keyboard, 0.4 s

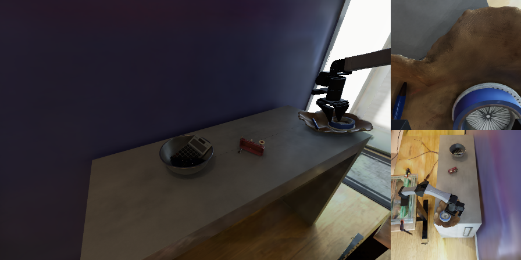R 675 376 693, 12 99 -5, 99 -12 -2, 38. Camera 431, -2 51 86, 100 3 0

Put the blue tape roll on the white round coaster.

> d5 r65 s36 i11 q7 j6 z36
